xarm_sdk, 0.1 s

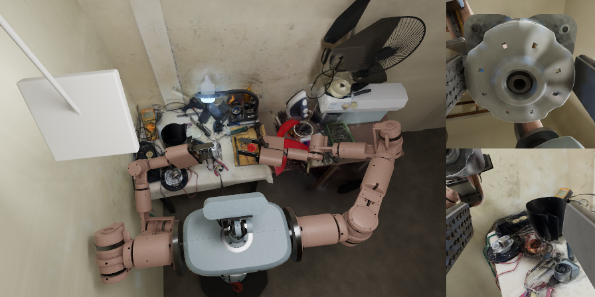R 430 -90 259, 32 95 -5, 92 -32 -21, 66. L 393 40 325, -1 -97 25, 1 25 97, 75. Camera -134 34 1344, 46 -3 -89, -11 -99 -2
right.set_servo_cartesian([430.0, -90.0, 259.0, -102.9, -77.5, -5.8])
right.set_gripper_position(682)
left.set_servo_cartesian([392.7, 40.1, 324.8, 75.3, 0.5, -0.5])
left.set_gripper_position(782)

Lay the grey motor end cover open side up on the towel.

right.set_servo_cartesian([409.6, -67.6, 282.6, -62.7, -79.5, -40.3])
right.set_gripper_position(678)
left.set_gripper_position(355)
